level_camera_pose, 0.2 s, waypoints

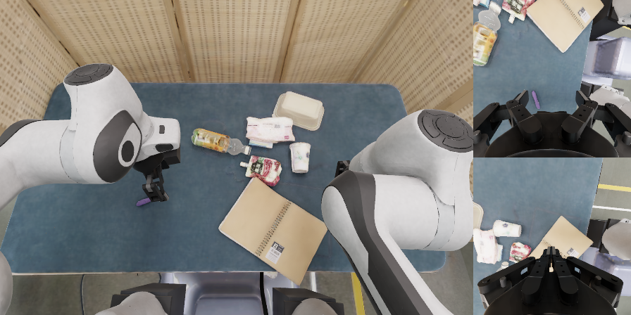R 252 595 151, -2 100 0, 10 0 -100, 1. L -171 616 189, 12 97 -20, 14 -22 -97, 85. Camera 857, 1 92 38, 100 -2 0
R563649288498600500510500400001 L457654297512597480514478403085

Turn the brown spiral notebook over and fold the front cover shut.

R562658286492600498517499401000 L467661301521593471523467409085
